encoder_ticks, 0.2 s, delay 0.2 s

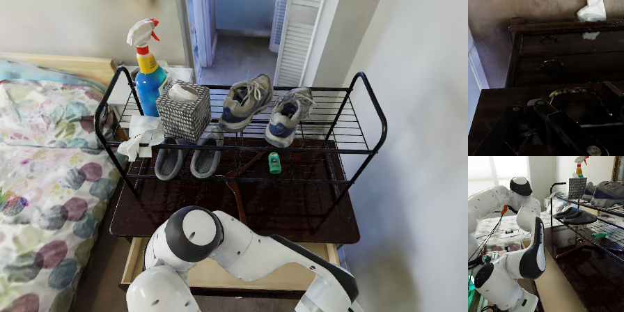R joints -141 -74 117 -154 129 104 -126, 277 -263 -101, 37 3 -93, -7 100 0, 58. Camera 133 13 903, 60 5 -80, 11 -99 1
444,1202,3377,298,3512,3232,619,58

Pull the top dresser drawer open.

441,1189,3368,276,3480,3224,609,19
